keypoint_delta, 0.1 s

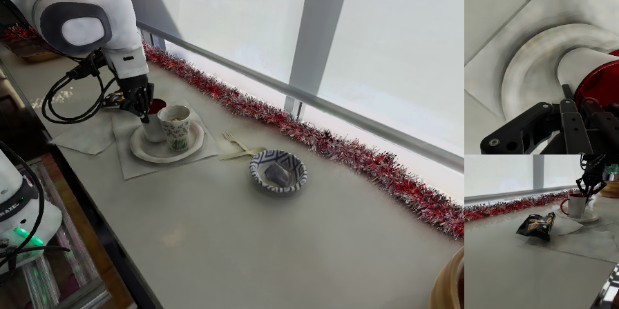R -239 395 578, 2 100 7, 27 -7 96, 6. Camera 494, 2 68 74, 100 -3 0

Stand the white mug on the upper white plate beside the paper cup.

R498503498494501474508498523
